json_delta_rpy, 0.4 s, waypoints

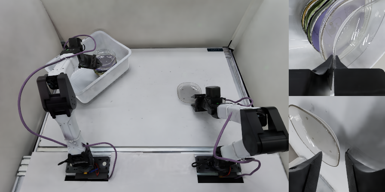R 333 -241 27, 62 3 -78, -78 -4 -62, 38. L 530 297 123, 56 -13 -82, 80 -18 57, 3. Camera -124 22 856, 51 2 -86, 0 -100 -2

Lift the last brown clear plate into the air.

{"right": {"position": {"x": 2.2, "y": 2.1, "z": -1.9}, "rotation": {"roll": 0.3, "pitch": 0.2, "yaw": 0.6}}, "left": {"position": {"x": -0.7, "y": -0.9, "z": -7.4}, "rotation": {"roll": -0.5, "pitch": 0.6, "yaw": -1.1}, "grip": 0.00}}
